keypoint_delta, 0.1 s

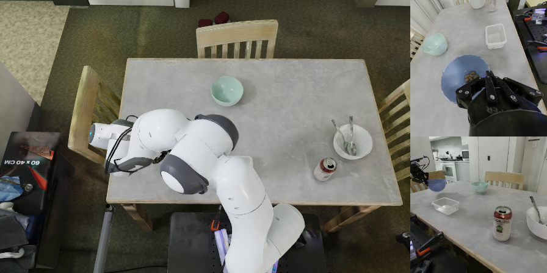R -142 1219 550, 71 69 13, 0 19 -98, 6. Camera 1333, 0 89 45, 100 1 0

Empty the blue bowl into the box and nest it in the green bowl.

R500503502500501493500499505
